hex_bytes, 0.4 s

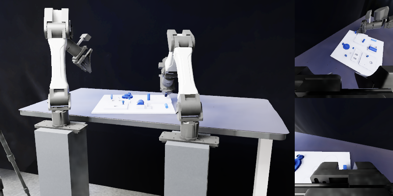R 104 313 1461, -3 47 88, 100 1 3, 9. L -317 171 1400, 67 65 36, 49 -2 -87, 74. Camera 343, 0 22 98, 100 0 0

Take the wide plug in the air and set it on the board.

8098197FF7DC7FC813889800800800800800800002
